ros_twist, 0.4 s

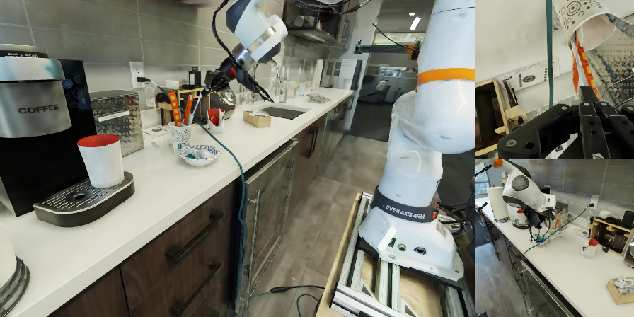R 668 -26 227, 68 28 -68, -2 93 36, 1. Camera 80 646 351, 49 -78 -40, -83 -55 5

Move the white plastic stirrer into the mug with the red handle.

twist: {linear: {x: -0.024, y: -0.036, z: 0.106}, angular: {x: 0.00, y: 0.00, z: 0.01}}
gripper: {position: 0.000}
